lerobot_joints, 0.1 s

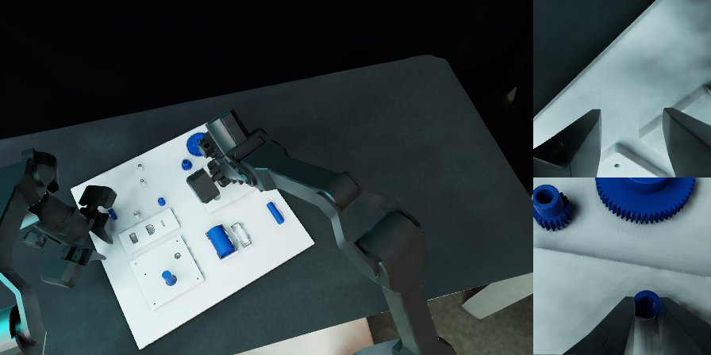R joints 27 124 86 -14 0 0, 485 0 38, 55 28 -79, 46 -89 0, 9. L joints 7 118 88 -68 12 -55, 352 255 43, -12 -23 -96, 89 -45 0, 28. Camera 20 -1 807, 47 -10 -88, -23 -97 -2
{"right_j1.pos": 27.4, "right_j2.pos": 124.5, "right_j3.pos": 85.9, "right_j4.pos": -13.6, "right_j5.pos": 0.0, "right_j6.pos": 0.1, "right_grip.pos": 10, "left_j1.pos": 7.0, "left_j2.pos": 118.4, "left_j3.pos": 87.7, "left_j4.pos": -68.2, "left_j5.pos": 12.5, "left_j6.pos": -55.0, "left_grip.pos": 33}

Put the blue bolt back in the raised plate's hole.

{"right_j1.pos": 27.5, "right_j2.pos": 124.8, "right_j3.pos": 85.8, "right_j4.pos": -13.3, "right_j5.pos": 0.1, "right_j6.pos": 0.0, "right_grip.pos": 0, "left_j1.pos": 7.0, "left_j2.pos": 118.4, "left_j3.pos": 87.7, "left_j4.pos": -68.2, "left_j5.pos": 12.5, "left_j6.pos": -55.0, "left_grip.pos": 33}
